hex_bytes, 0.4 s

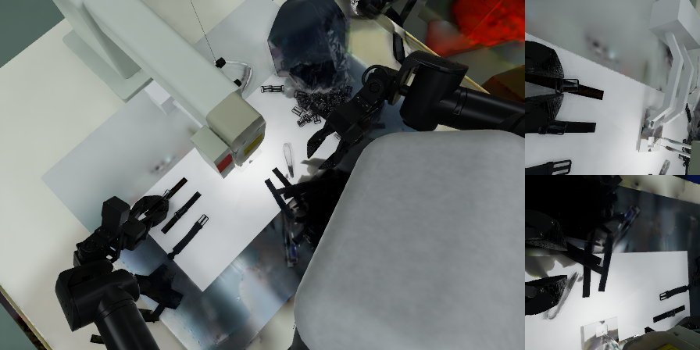R 136 808 240, -43 81 -40, -68 0 74, 33. L -274 899 151, 37 69 62, 86 0 -51, 19. Camera 916, 0 97 24, 100 0 0

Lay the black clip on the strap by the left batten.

800800800800800800A437F38048057FE7FE7FDFFF
